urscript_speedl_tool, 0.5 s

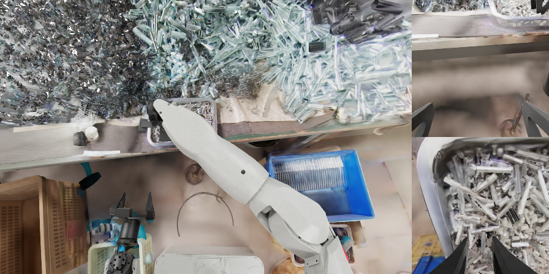R -124 758 232, 0 100 0, 2 0 100, 25. L -250 785 15, 0 36 93, 100 1 -1, 89. Camera 792, -1 96 28, 100 1 0

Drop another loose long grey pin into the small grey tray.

speedl(in_tool([0.000, 0.004, -0.003, 0.00, 0.00, 0.00]), a=5) # right
rq_move(182) # right
speedl(in_tool([0.000, 0.000, 0.000, 0.00, 0.00, 0.00]), a=5) # left
rq_move(3) # left
